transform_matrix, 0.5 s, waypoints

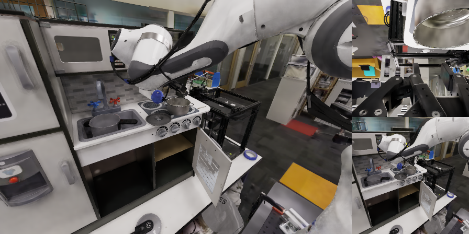R 624 18 640, -1 -80 -61, 100 -2 0, 34. Camera 154 464 859, 66 -58 -48, -64 -77 5
matrix: 0.007 1.000 -0.015 0.624 0.605 -0.016 -0.796 0.018 -0.796 -0.004 -0.605 0.640; gripper: 0.034

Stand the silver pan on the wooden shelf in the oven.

matrix: 0.005 1.000 -0.013 0.603 0.401 -0.014 -0.916 0.006 -0.916 -0.001 -0.401 0.594; gripper: 0.035
